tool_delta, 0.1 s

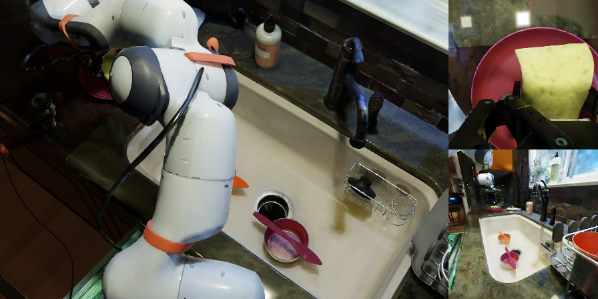R -288 1047 841, 21 97 -9, -65 7 -76, 69. Camera 1098, 0 87 50, 100 0 0

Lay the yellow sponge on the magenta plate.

R480491529500498504460
